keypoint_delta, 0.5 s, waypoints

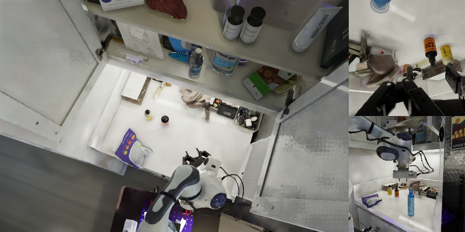R 87 1188 186, -21 74 64, -96 -2 -29, 49. Camera 1433, 0 95 30, 100 0 0

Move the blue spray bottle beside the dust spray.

R537500444522503495511505504
